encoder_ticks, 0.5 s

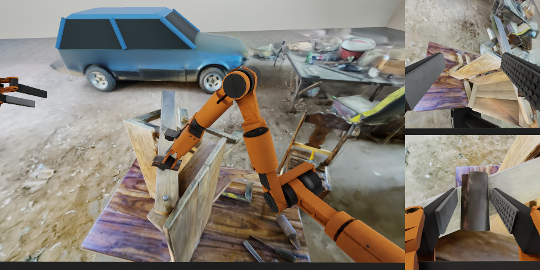R joints 161 -111 -107 -78 39 118 -20, 411 113 643, 14 54 -83, 97 -24 0, 48. L joints -98 10 85 -108 -123 53 -15, 528 499 785, 59 -48 -65, -16 -85 50, 72. Torso joints 240. Base. Camera 53 1 1062, 75 0 -66, 0 -100 0
3877,782,831,1157,2496,3393,1823,48,933,2164,3016,815,646,2650,1877,72,240,0,0,2048

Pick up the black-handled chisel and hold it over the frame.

3891,857,938,1087,2568,3437,1797,73,933,2164,3016,815,646,2650,1877,72,240,0,0,2048
